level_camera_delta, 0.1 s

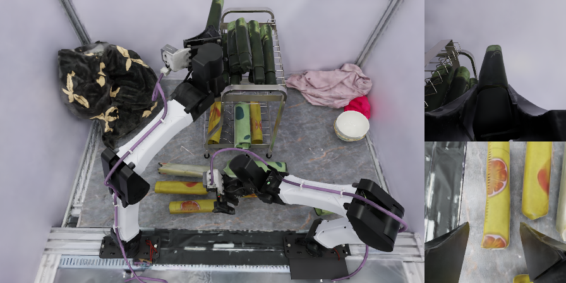R -12 865 291, -82 57 -6, -6 1 100, 65. L -20 497 649, -26 -2 97, 9 -100 0, 33. Camera 962, -2 86 51, 100 2 0

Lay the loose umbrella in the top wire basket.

R500500500500500500501 L516519500487504527467
